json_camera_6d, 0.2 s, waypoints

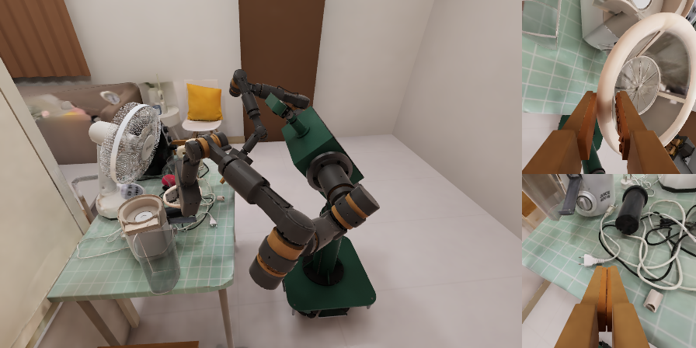R -168 30 1115, -60 80 -5, -51 -33 79, 0. L -248 98 822, -31 55 78, -33 -83 45, 12. Base. Head 8 52. Camera 808, 0 -83 -56
{"right": {"position": [-0.168, 0.030, 1.115], "rotation": [-0.616, -0.502, -0.607, -0.512, -0.330, 0.793], "gripper": 0.000}, "left": {"position": [-0.248, 0.098, 0.822], "rotation": [-0.892, 0.116, -0.437, -0.330, -0.829, 0.452], "gripper": 0.012}, "base": [0.000, 0.000, 0.000], "head": [0.138, 0.908]}

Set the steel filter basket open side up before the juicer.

{"right": {"position": [-0.168, 0.030, 1.115], "rotation": [-0.616, -0.502, -0.607, -0.512, -0.330, 0.793], "gripper": 0.000}, "left": {"position": [-0.198, 0.107, 0.836], "rotation": [-0.891, 0.116, -0.439, -0.330, -0.829, 0.451], "gripper": 0.000}, "base": [0.000, 0.000, 0.000], "head": [0.139, 0.907]}
